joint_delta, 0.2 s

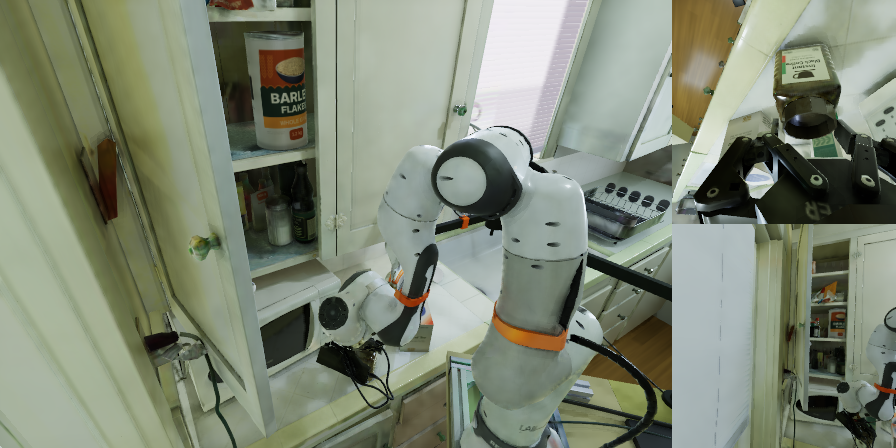R joints -46 14 21 -151 -80 143 154, 321 -225 119, -14 -52 -84, 97 -26 0, 64. Camera 234 466 940, 21 -83 -51, -97 -24 0

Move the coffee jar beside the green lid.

R498511498506495503500459
